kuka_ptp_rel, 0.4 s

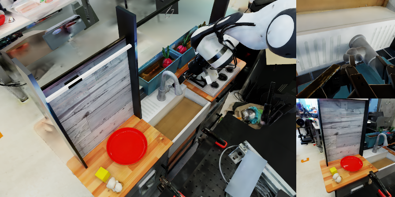R joints -46 60 16 -88 41 141 -75, 626 -277 99, 39 48 -79, -17 88 45, 39. Camera 219 348 916, 43 -44 -79, -72 -70 0

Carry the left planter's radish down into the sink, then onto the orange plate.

PTP_REL {A1 5.81, A2 -11.13, A3 -5.03, A4 -5.72, A5 -3.66, A6 5.76, A7 8.01}
GRIP(53.4)
